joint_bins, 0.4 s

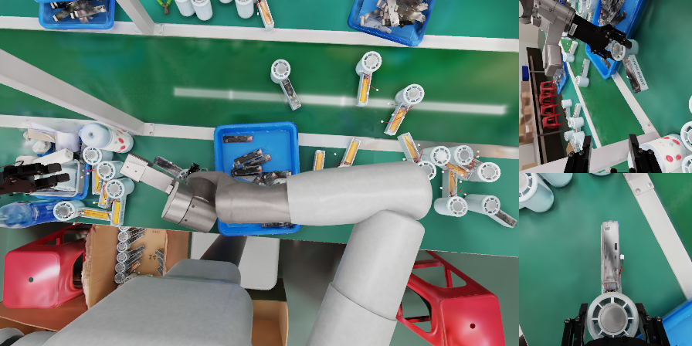R joints 84 21 -102 -118 120 44 -47, 277 82 98, 16 37 -91, 90 -43 -1, 57. L joints -25 123 60 -110 32 -60 31, 272 315 245, 32 -81 -50, -40 36 -84, 45. Camera 287 -134 726, 3 2 -100, 7 -100 -2

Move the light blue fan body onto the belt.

132 129 140 165 107 154 169 60 128 128 128 128 128 128 128 166
